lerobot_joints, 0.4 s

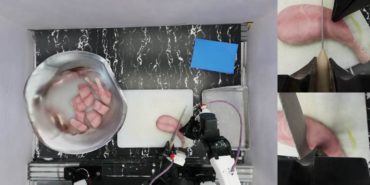R joints 6 89 54 -46 -15 32, 255 -214 57, 13 27 -95, -38 -87 -30, 0. L joints -82 119 77 -7 -48 -38, 178 -154 58, 80 -33 -51, -38 -93 0, 20. Camera 455 0 852, -2 1 -100, 0 -100 -1
{"right_j1.pos": 6.4, "right_j2.pos": 88.5, "right_j3.pos": 54.0, "right_j4.pos": -46.2, "right_j5.pos": -15.5, "right_j6.pos": 32.2, "right_grip.pos": 0, "left_j1.pos": -81.5, "left_j2.pos": 118.5, "left_j3.pos": 76.6, "left_j4.pos": -7.1, "left_j5.pos": -47.9, "left_j6.pos": -38.4, "left_grip.pos": 23}

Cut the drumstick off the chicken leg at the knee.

{"right_j1.pos": 6.9, "right_j2.pos": 89.5, "right_j3.pos": 52.8, "right_j4.pos": -45.6, "right_j5.pos": -15.3, "right_j6.pos": 32.1, "right_grip.pos": 0, "left_j1.pos": -79.7, "left_j2.pos": 120.7, "left_j3.pos": 76.5, "left_j4.pos": -5.4, "left_j5.pos": -45.5, "left_j6.pos": -37.0, "left_grip.pos": 0}
